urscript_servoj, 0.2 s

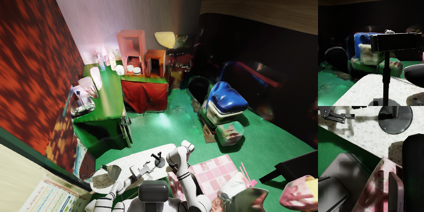R joints 118 96 -90 82 -118 -67 92, 281 -210 187, -20 11 -97, 68 -70 -22, 10. L joints -3 -108 131 68 19 27 -37, 367 33 122, 63 -72 -27, -76 -65 -4, 64. Camera -83 -48 1335, 71 0 -71, -1 -100 -1
servoj([2.0648, 1.6825, -1.5721, 1.4351, -2.0673, -1.1754, 1.6044]) # right
rq_move(214) # right
servoj([-0.0575, -1.8781, 2.2811, 1.1835, 0.3343, 0.4672, -0.6442]) # left
rq_move(0) # left

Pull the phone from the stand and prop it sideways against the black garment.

servoj([2.0401, 1.6935, -1.5622, 1.4294, -2.0543, -1.1515, 1.5957]) # right
rq_move(255) # right
